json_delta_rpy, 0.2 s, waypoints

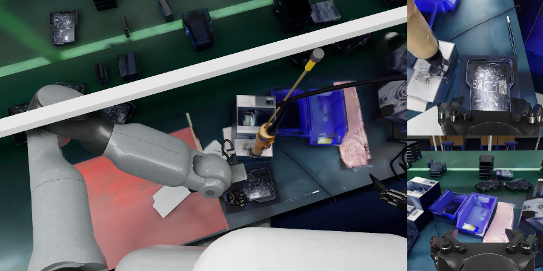R 300 -452 216, 76 30 -57, 37 -93 0, 89. L 266 -90 61, 10 -41 -91, -97 -25 1, 89. Camera 112 30 1073, 29 1 -96, 5 -100 0

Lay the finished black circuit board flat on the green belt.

{"left": {"position": {"x": -4.3, "y": -3.3, "z": -2.0}, "rotation": {"roll": 0.9, "pitch": -0.3, "yaw": -1.0}}}
